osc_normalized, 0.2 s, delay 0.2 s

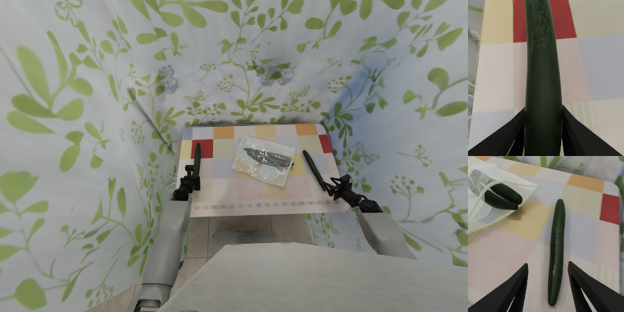R 399 -445 106, 77 31 -55, 39 -92 2, 48. L 460 280 71, 67 -7 -74, -10 -99 1, 36. Base. Camera 161 58 961, 43 0 -90, -3 -100 -1

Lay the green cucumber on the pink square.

[-0.016, -0.026, -0.033, 0.006, 0.007, -0.051, -0.06, -0.004, 0.026, -0.010, -0.008, 0.005, 0.019, 1.00, 0.000, 0.000, 0.000]
